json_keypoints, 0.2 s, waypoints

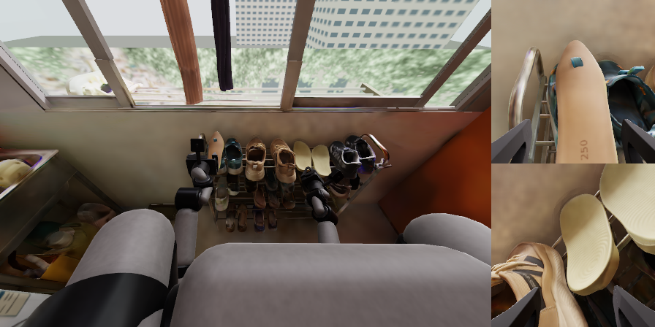R 536 -239 78, 97 -14 -21, -25 -65 -72, 50. L 528 213 191, 97 1 -23, 0 -100 -1, 61. Base. Camera 66 59 621, 69 0 -72, 0 -100 1
{"right": {"points": [419.9, -221.4, 102.6, 544.8, -215.7, 103.0, 527.2, -261.6, 52.7]}, "left": {"points": [410.8, 212.1, 218.3, 527.8, 172.4, 190.7, 527.5, 253.1, 191.2]}, "base": [0.0, 0.0, 0.000]}

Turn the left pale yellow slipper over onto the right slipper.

{"right": {"points": [419.8, -211.9, 92.3, 544.0, -212.6, 91.2, 527.0, -249.3, 41.9]}, "left": {"points": [410.8, 212.1, 218.2, 527.8, 172.5, 190.7, 527.5, 253.0, 191.2]}}
